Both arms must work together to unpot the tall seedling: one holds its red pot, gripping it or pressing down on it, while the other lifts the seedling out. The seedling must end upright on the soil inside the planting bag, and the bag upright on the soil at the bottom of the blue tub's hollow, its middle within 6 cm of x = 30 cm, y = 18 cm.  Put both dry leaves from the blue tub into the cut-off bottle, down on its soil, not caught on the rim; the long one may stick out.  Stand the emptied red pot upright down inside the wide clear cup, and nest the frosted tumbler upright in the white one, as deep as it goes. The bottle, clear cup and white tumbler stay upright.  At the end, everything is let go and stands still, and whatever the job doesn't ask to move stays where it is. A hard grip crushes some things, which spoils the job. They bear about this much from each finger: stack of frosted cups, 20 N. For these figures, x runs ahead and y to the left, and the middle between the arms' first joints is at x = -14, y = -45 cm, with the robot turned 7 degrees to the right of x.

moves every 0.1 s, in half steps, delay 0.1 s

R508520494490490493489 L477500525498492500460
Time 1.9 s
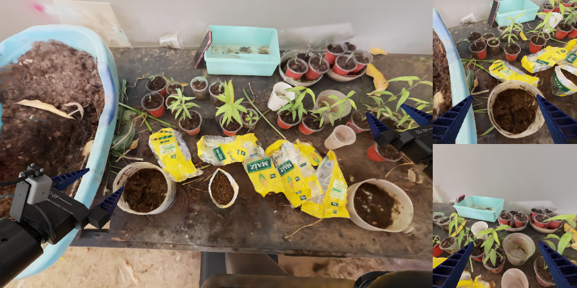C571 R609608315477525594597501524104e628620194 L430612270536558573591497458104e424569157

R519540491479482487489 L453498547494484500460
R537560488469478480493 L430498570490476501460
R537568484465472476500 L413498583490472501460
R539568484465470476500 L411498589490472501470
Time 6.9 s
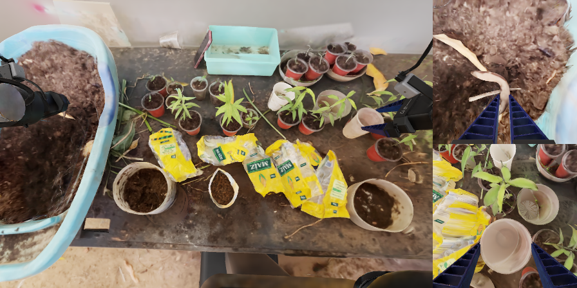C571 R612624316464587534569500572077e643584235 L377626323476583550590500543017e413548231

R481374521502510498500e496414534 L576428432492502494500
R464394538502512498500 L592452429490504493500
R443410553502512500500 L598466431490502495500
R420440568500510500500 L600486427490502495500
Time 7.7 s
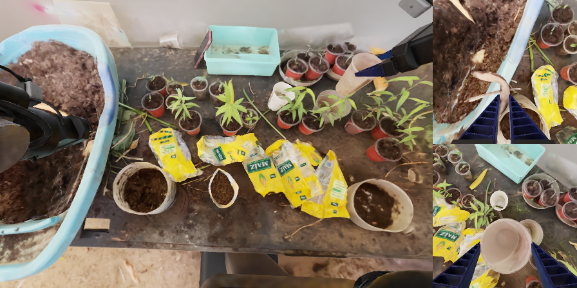C571 R589594338471587541580499560077e624562259 L413613293482592536590500544017e407549209

R405508581500512500500 L600506427490504495500
R414534575500512500500 L594524429490504497500
R424556568500512500500 L588540433490502497500
R451590545498512500500 L567548446490502497500
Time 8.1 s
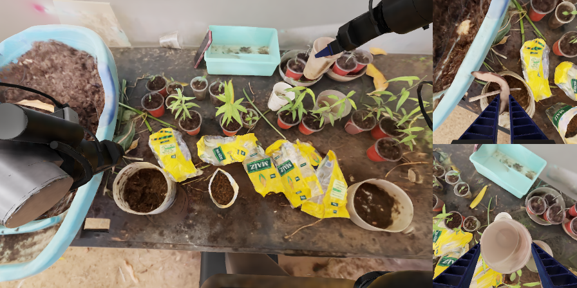C571 R570599354474586543584499554077e604560269 L433616278485594530590500544017e407550207

R470608526498512500500 L548548461492504498500
R489604513498510500500 L523528479
R486582507 L507510490
R494542506
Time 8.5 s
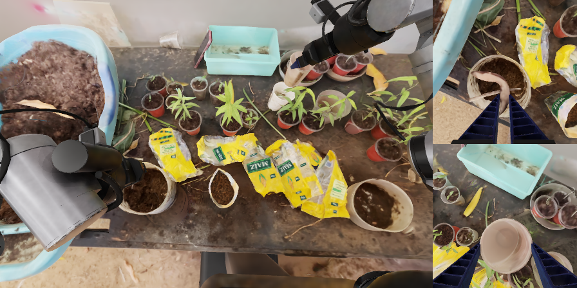C571 R564618360477586544588499547077e597567271 L441623271487596526591501542017e407550208

R498516500
hold
hold
R502526500500502498500 L502534502
R502554500 L504566506500498498500
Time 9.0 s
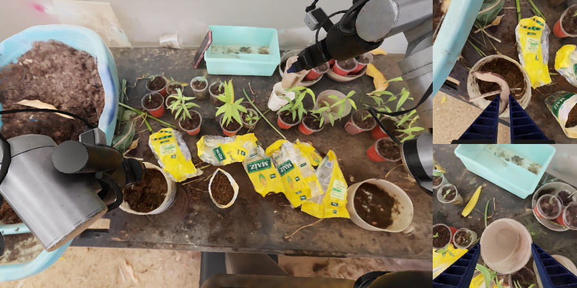C571 R563622360477587545588499547077e597570271 L441624272487596526591501542017e407550208

R502572498 L504594498
R498572498 L502606496
R498570498 L503598490
R498570498 L501582490
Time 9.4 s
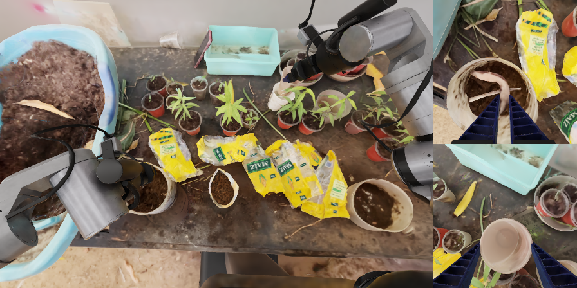C571 R563635360478587545589499546077e597577270 L442642273488595527590499543017e408549214

R500566498 L498564494
R502562498 L498554494
R500546498 L500538496
R500534498 L500528496
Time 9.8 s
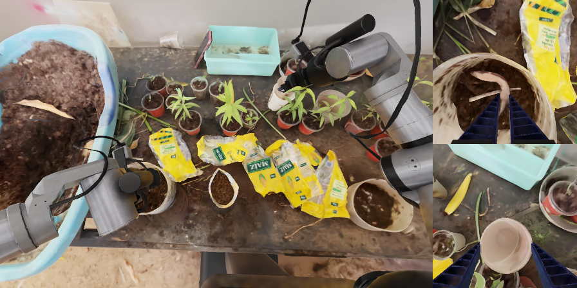C571 R563647360478587545588499547077e597582270 L442655272488596526590500543017e409548221

R500528500 L500514500
R502528498 L498506500
R500518498500502500516 L500502502500500500515
R500508498500502500516 L500502500500500500515
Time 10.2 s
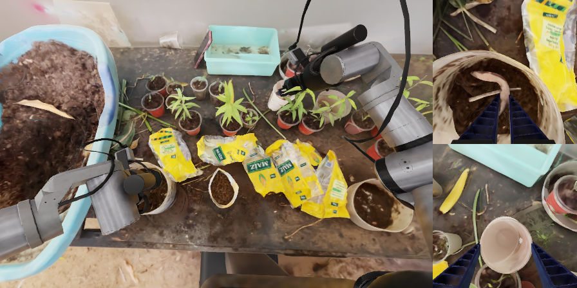C571 R563652360478587545589499546080e596584269 L442658272488596526590500543019e410548223

R498502500500500500511 L500500500500500500509
hold
hold
hold
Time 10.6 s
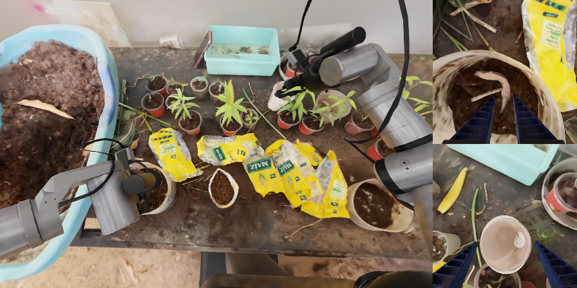C571 R564653360478587545589499546093e596585269 L442658272488596526590500543031e410548223

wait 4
R500472498 L500472500
R500446496 L500444500
R502424498502498500511 L501410510
R502420498502500500511 L501392512
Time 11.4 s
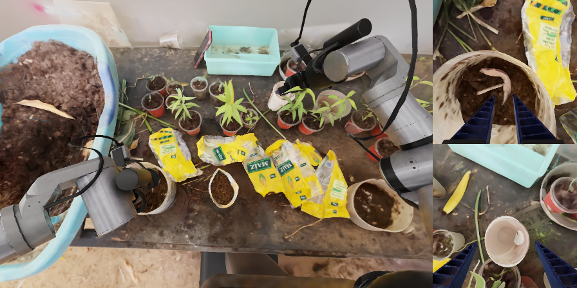C571 R563646359478587544589499546095e597582269 L441650271488596524590501543031e409548218

R500396496502500500506 L499378518
R498378492 L497374520
R499368490 L470382534508492500500
R499370486 L448392543510486501500
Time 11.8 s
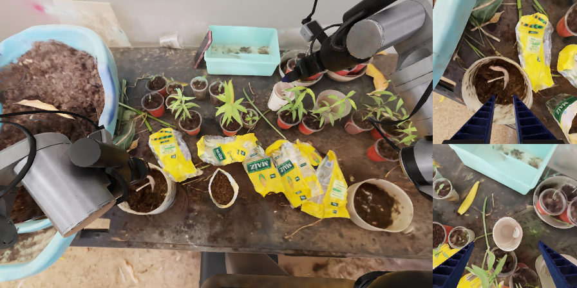C571 R563625358478587544589499546103e601573270 L440626274487596525590501544031e408549210

R490386455510502505500 L419426552512480499500
R484402427518502509500 L401456561516478499500
R476448395522498509500 L389480560516474499500
R466478382526498509500e595554449 L387492560514474497500
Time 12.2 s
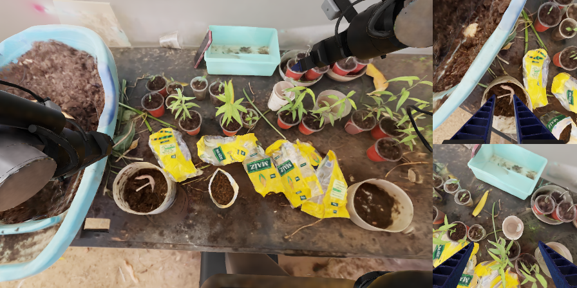C571 R561603347475582552590500544103e611569266 L423612285484593532584496555031e407550207

R467502374528498510500e581560444 L385500558514474497500
R469502374527498512500 L385502558514474499500
R476502397522500509500 L389512560514474501500
R478502419518498507500 L390522562514474501500
